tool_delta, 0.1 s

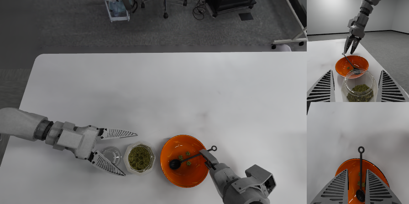R 196 588 -12, -10 89 44, 43 44 -79, 44. L -82 515 4, 90 36 -24, -27 1 -96, 118. Camera 705, 0 94 34, 100 0 0

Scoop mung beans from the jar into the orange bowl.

R499488453500499500540 L531505458499499499502
